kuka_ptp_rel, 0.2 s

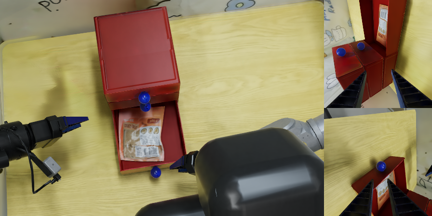R joints -58 -55 95 -133 -12 36 -130, 192 38 95, 7 69 -72, 29 68 68, 30. L joints -34 80 -59 -76 -16 -60 125, 354 256 144, 14 -84 -52, -1 53 -85, 52. Camera 48 109 1266, 26 -6 -96, -21 -98 0

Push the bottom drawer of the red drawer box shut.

R: PTP_REL {A1 8.29, A2 0.75, A3 -0.45, A4 5.31, A5 13.29, A6 -5.77, A7 -2.82}
R: GRIP(29.9)
